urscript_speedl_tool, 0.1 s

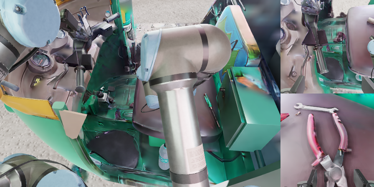R 161 815 763, 57 75 34, 51 0 -86, 61. L -252 303 519, 4 87 50, 100 1 -9, 87. Camera 840, -3 74 67, 100 5 0

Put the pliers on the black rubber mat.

speedl(in_tool([0.004, -0.004, 0.005, 0.00, 0.00, 0.00]), a=5) # right
rq_move(92) # right
speedl(in_tool([0.000, 0.000, 0.000, 0.00, 0.00, 0.00]), a=5) # left
rq_move(0) # left
